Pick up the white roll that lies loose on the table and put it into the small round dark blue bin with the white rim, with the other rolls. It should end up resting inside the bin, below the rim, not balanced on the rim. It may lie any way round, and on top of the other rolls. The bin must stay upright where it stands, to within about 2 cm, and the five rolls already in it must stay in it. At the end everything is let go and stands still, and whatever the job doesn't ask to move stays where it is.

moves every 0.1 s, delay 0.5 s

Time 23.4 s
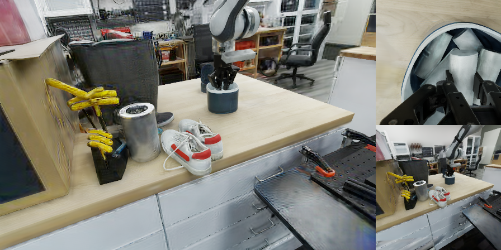C529 R531582461500600500412500452028e590451380

hold
hold
hold
hold
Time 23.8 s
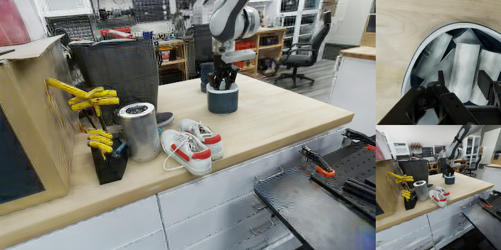C529 R531582461500600500412500452048e590451380

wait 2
R502491497
R503481495
R503461495
R504442494
R503428495499500500540
R501421496498500500540
R500431497498500500537
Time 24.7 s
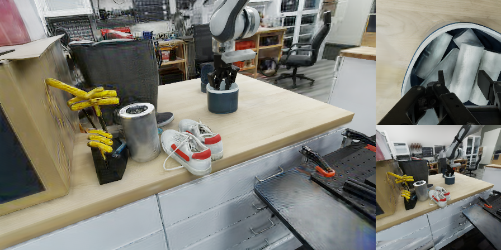C529 R531581461500600501412500452048e590450379

R499444497498500500528
R499467496498500500519
R498485496498500500510
R498495496
